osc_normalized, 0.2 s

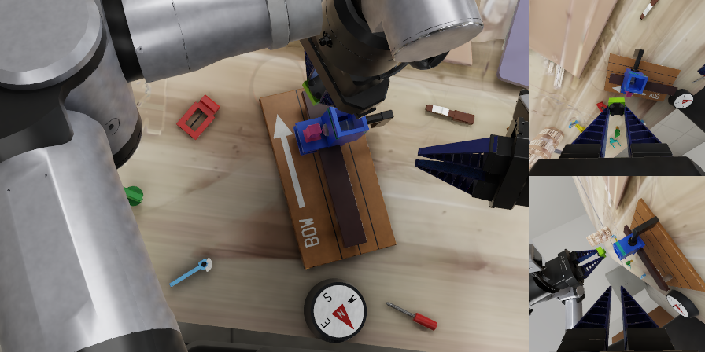R 290 -33 156, 13 96 -26, -46 -18 -87, 18. L 358 96 156, 0 -1 -100, -83 -56 0, 28. Camera 126 220 847, 17 -10 -98, 9 -99 12

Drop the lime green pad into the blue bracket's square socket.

[0.003, 0.003, 0.007, 0.000, 0.000, 0.000, 0.65, -0.083, -0.216, 0.003, -0.005, 0.006, -0.256, 1.00]
